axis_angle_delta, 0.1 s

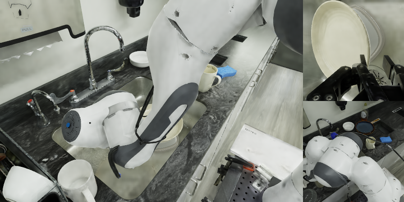R 503 90 -33, -2 -67 -74, -6 74 -67, 33. Camera 205 449 542, 44 -63 -64, -80 -60 5

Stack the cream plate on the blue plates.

position: 1.3 0.4 0.5; rotation: -0.45 -0.87 -0.19 2.3; gripper: 3.3
